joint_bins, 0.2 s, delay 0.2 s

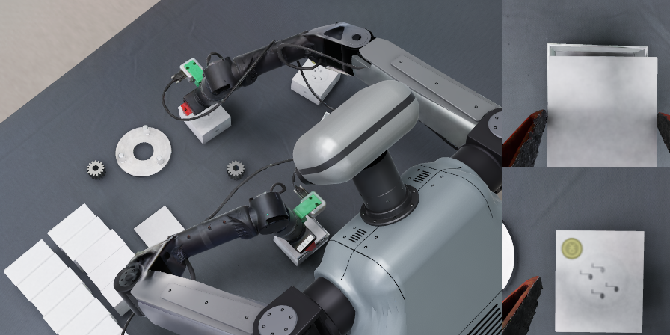R joints 28 174 -105 -38 -79 77, 591 -40 91, 42 -3 -91, -7 -100 0, 91. L joints -9 158 -40 34 85 -24, 194 14 71, -9 -34 -93, -100 2 9, 76. Camera -81 399 1390, 32 -28 -90, -66 -75 0

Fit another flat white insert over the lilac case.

128 128 128 128 128 128 255 127 129 126 127 127 128 97
